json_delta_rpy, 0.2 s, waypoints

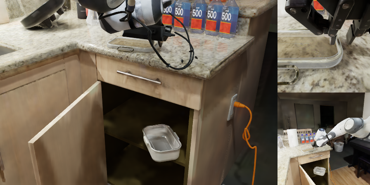R 901 130 25, 61 10 -79, 16 -99 -1, 27. Camera -39 -345 328, 78 46 -43, 51 -86 0

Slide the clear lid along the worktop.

{"arm": {"position": {"x": 0.3, "y": -1.4, "z": -6.0}, "rotation": {"roll": -0.3, "pitch": -0.1, "yaw": -0.3}, "grip": 0.29}}
